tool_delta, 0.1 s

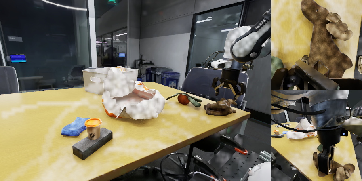R 493 212 691, 12 99 12, 55 4 -83, 83. Camera 296, 1 26 96, 100 -4 0

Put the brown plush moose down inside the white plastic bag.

R513495497500504498500
